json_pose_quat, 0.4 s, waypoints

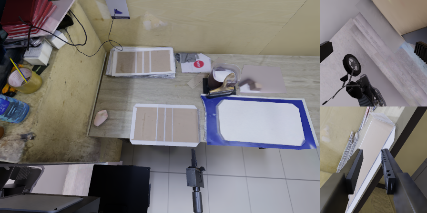R 276 -529 28, 98 1 -17, -15 -44 -88, 21. L 339 477 339, 31 0 -95, -63 -74 -21, 92. Camera 216 -367 886, 35 4 -94, 4 -100 -2
{"right": {"position": [0.276, -0.529, 0.028], "rotation": [0.343, -0.653, 0.400, -0.544], "gripper": 0.021}, "left": {"position": [0.339, 0.477, 0.339], "rotation": [0.058, -0.922, 0.353, -0.148], "gripper": 0.092}}

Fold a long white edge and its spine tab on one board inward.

{"right": {"position": [0.280, -0.527, 0.034], "rotation": [0.336, -0.659, 0.411, -0.533], "gripper": 0.030}}
